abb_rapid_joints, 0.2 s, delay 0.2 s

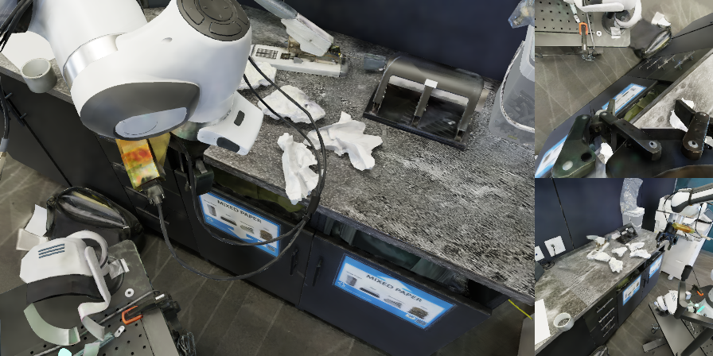R joints -6 -29 21 -142 31 108 1, 344 199 239, -15 31 -94, 3 95 31, 87. Camera 284 -221 757, 27 51 -81, 88 -47 0
MoveAbsJ [-5.8,-28.7,21.5,-142.3,31.3,108.2,1.2], vmax, fine, tool0;
g_MoveTo 87.4;

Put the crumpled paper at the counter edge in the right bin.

MoveAbsJ [-17.3,-21.8,31.1,-142.0,38.2,120.2,-25.6], vmax, fine, tool0;
